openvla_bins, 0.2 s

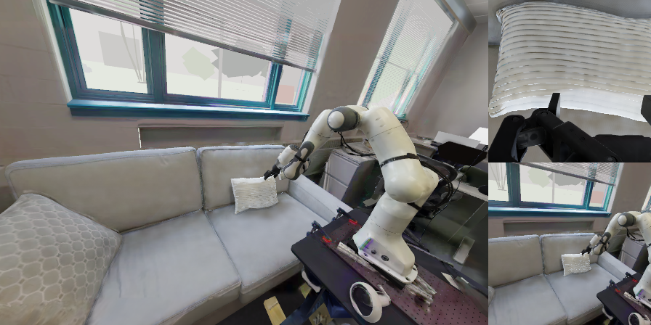R 187 117 1280, -34 61 72, -85 12 -51, 82. Camera 944, 14 -89 -43

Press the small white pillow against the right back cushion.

128 128 128 129 128 128 255
